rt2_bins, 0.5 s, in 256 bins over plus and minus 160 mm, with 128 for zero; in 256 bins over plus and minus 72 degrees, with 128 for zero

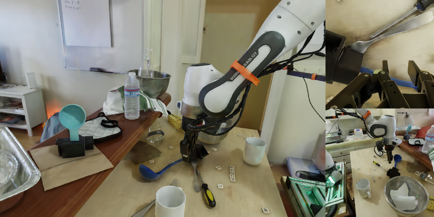R 492 -80 82, 4 0 -100, 20 98 1, 36. Camera 416 598 514, 24 -91 -34, -96 -27 4

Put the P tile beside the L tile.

0 155 101 118 128 128 121 151
